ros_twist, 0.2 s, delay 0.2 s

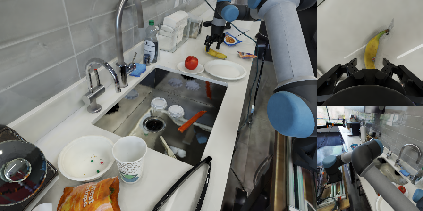R 520 -645 34, 1 -1 -100, -48 -88 0, 85. Camera 292 603 512, 33 -72 -61, -89 -46 5

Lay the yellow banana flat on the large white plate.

twist: {linear: {x: -0.002, y: 0.001, z: -0.001}, angular: {x: 0.00, y: 0.00, z: 0.00}}
gripper: {position: 0.085}
